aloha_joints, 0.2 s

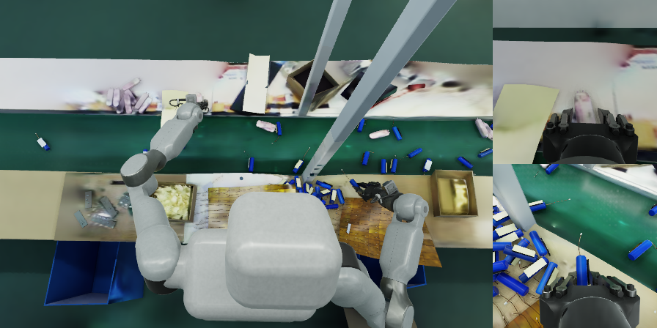R joints 88 -55 -114 101 -8 -29 -70, 338 -450 50, 44 30 -85, 58 -81 2, 23. L joints 4 -64 48 -44 -86 22 -23, 757 261 17, 68 4 -73, 6 -100 0, 49. Camera 16 6 1336, 30 1 -95, 2 -100 -1
[0.067, -1.112, 0.839, -0.775, -1.504, 0.383, -0.398, 0.55, 1.537, -0.954, -1.984, 1.760, -0.145, -0.510, -1.217, 0.26]

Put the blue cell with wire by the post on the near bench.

[0.067, -1.112, 0.839, -0.775, -1.504, 0.383, -0.398, 0.56, 1.520, -0.949, -2.001, 1.737, -0.129, -0.487, -1.189, 0.09]
